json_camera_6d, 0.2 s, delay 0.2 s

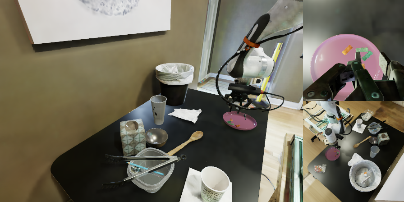R 480 57 845, -3 91 42, -85 -24 46, 36. Camera 567, -3 -88 -47
{"arm": {"position": [0.480, 0.057, 0.845], "rotation": [-0.521, 0.348, -0.779, -0.853, -0.239, 0.464], "gripper": 0.036}}

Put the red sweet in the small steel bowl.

{"arm": {"position": [0.500, 0.053, 0.886], "rotation": [-0.498, 0.407, -0.766, -0.867, -0.205, 0.455], "gripper": 0.036}}
